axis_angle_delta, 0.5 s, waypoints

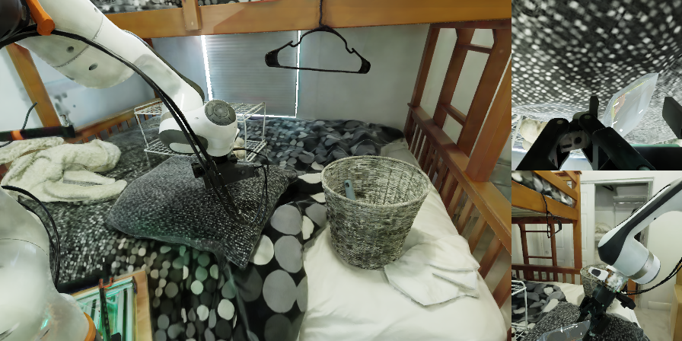R 386 383 200, 1 61 -79, -100 2 0, 66. Camera 247 -357 623, 32 81 -49, 92 -40 -5

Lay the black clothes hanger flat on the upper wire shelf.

position: 0.0 -1.9 7.1; rotation: 0.88 -0.47 0.10 0.1; gripper: 7.0
